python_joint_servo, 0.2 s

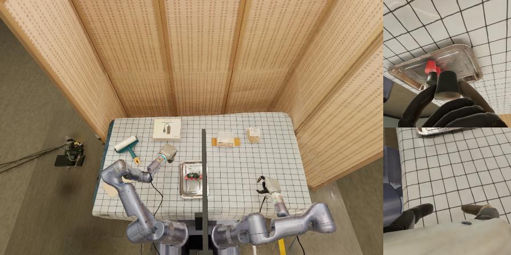R joints 8 -56 0 -112 -70 62 3, 277 -348 121, 13 63 -77, 98 -20 0, 43, tips -3 93 121, -16 128 142, -25 79 102, -36 78 79, -53 79 71. L joints -71 -65 6 -103 35 46 34, 438 172 131, -21 -50 -84, 92 -38 0, 24, tips 32 94 112, 60 116 133, 54 76 86, 61 79 67, 72 81 52. Camera -83 13 1416, 50 3 -86, 3 -100 -2
right.servo_j([0.141, -0.980, 0.002, -1.950, -1.226, 1.089, 0.047])
right.gripper.move(0.043)
right.move_thumb(-0.003, 0.093, 0.121)
right.move_index(-0.016, 0.128, 0.142)
right.move_middle(-0.025, 0.079, 0.102)
right.move_ring(-0.036, 0.078, 0.079)
right.move_little(-0.053, 0.079, 0.071)
left.servo_j([-1.246, -1.132, 0.103, -1.792, 0.605, 0.796, 0.588])
left.gripper.move(0.024)
left.move_thumb(0.032, 0.094, 0.112)
left.move_index(0.060, 0.116, 0.133)
left.move_middle(0.054, 0.076, 0.086)
left.move_ring(0.061, 0.079, 0.067)
left.move_little(0.072, 0.081, 0.052)

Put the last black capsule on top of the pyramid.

right.gripper.move(0.048)
right.move_index(-0.016, 0.127, 0.141)
left.servo_j([-1.303, -1.122, 0.108, -1.884, 0.538, 0.851, 0.645])
left.gripper.move(0.008)
